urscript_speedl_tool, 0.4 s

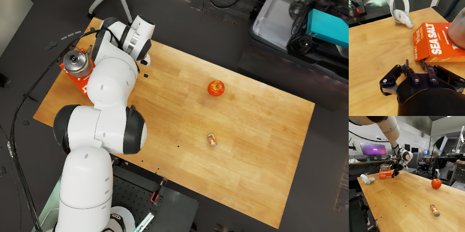R -270 968 388, -50 73 -47, -67 2 74, 40. Camera 990, 0 97 23, 100 0 0

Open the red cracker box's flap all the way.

speedl(in_tool([0.004, -0.027, 0.004, 0.00, 0.00, 0.00]), a=5)
rq_move(132)
